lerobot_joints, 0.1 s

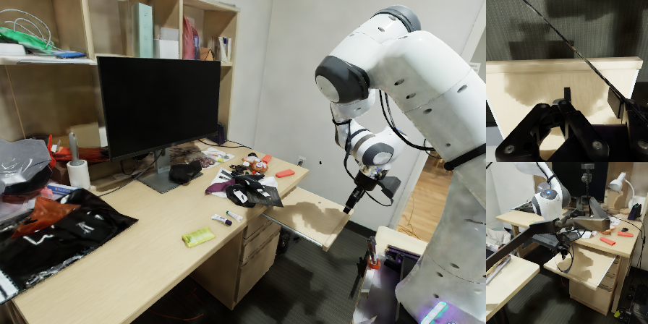R joints 9 52 -59 -138 95 132 -117, 250 -381 48, 19 0 -98, 10 99 2, 51. Camera 178 585 590, 47 -78 -42, -83 -55 10
{"j1.pos": 9.2, "j2.pos": 51.7, "j3.pos": -58.8, "j4.pos": -138.3, "j5.pos": 94.6, "j6.pos": 131.6, "j7.pos": -117.0, "grip.pos": 57}

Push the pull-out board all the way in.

{"j1.pos": -3.0, "j2.pos": 62.1, "j3.pos": -54.2, "j4.pos": -128.1, "j5.pos": 96.0, "j6.pos": 129.8, "j7.pos": -121.8, "grip.pos": 57}
